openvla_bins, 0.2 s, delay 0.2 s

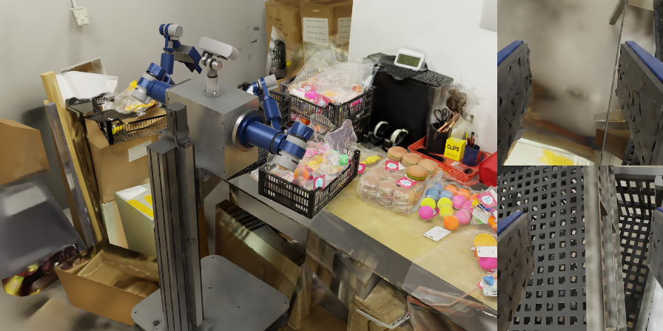R 89 -249 2803, 19 23 95, 76 58 -29, 49. L -255 -464 2986, 39 46 80, 81 23 -53, 37. Base. Camera 1595, 0 -84 -54

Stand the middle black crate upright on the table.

126 142 147 128 126 127 147 128 128 128 128 128 128 113 128 128 128
